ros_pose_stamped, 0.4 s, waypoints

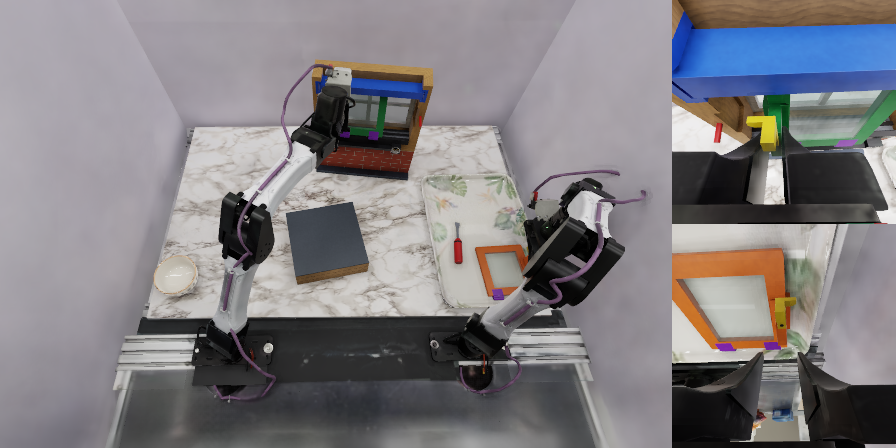R 205 -510 83, 1 -2 -100, 1 -100 2, 37. L 578 24 260, 94 -17 -29, -17 -98 2, 12. Camera -167 47 949, 50 -1 -87, -2 -100 0
right_pose: {position: {x: 0.2049, y: -0.5102, z: 0.0835}, orientation: {x: 1.000, y: 0.006, z: 0.005, w: 0.011}}
right_gripper: {position: 0.0368}
left_pose: {position: {x: 0.5781, y: 0.0237, z: 0.2603}, orientation: {x: 0.800, y: -0.065, z: 0.593, w: 0.059}}
left_gripper: {position: 0.0119}

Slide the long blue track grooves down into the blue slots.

right_pose: {position: {x: 0.2050, y: -0.5102, z: 0.0835}, orientation: {x: 1.000, y: 0.006, z: 0.005, w: 0.011}}
right_gripper: {position: 0.0356}
left_pose: {position: {x: 0.5885, y: 0.0229, z: 0.2603}, orientation: {x: 0.750, y: -0.061, z: 0.656, w: 0.062}}
left_gripper: {position: 0.0000}
